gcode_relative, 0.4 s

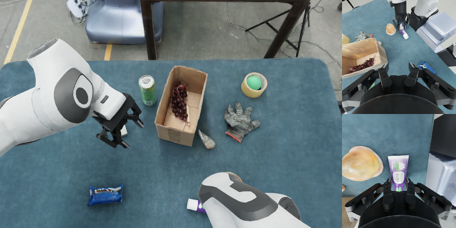R 276 -156 30, 3 30 -95, -99 15 2, 38. L 460 115 214, -22 -43 -88, -88 48 -1, 62. Camera 255 -7 871, 39 2 -92, 6 -100 0

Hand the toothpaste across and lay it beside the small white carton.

T1 G91 G1 X20.5 Y23.0 Z41.7 A0.2 B-0.1 C-0.1 S0.2
T2 G91 G1 X-16.4 Y-13.6 Z22.5 A-1.9 B1.5 C8.4 S62.3
